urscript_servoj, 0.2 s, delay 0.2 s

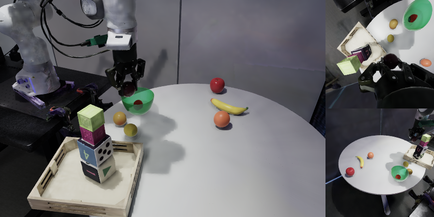R joints -2 8 -13 -123 1 131 12, 546 -138 266, 1 -2 -100, 43 90 -1, 53. Camera 954 -795 721, -32 76 -57, 92 39 0
servoj([-0.0298, 0.1347, -0.2186, -2.1402, 0.0223, 2.2912, 0.2045])
rq_move(103)

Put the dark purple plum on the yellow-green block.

servoj([-0.1477, 0.1187, -0.3219, -1.9699, 0.0493, 2.0876, 0.1143])
rq_move(220)
